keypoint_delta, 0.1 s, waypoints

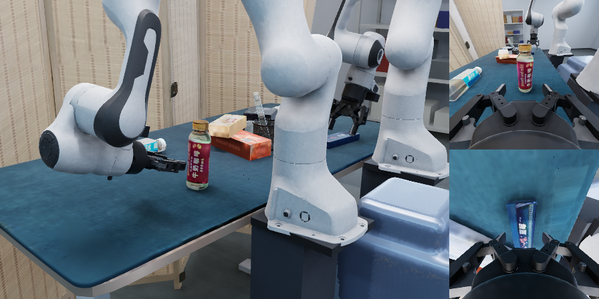R 389 440 1583, -33 92 -23, 61 2 -79, 85. L -131 385 1112, 60 33 73, 77 4 -64, 85. Camera 481, 0 30 95, 100 0 0

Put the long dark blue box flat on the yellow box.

R496514507503505499515501497 L500500500504500497497500503
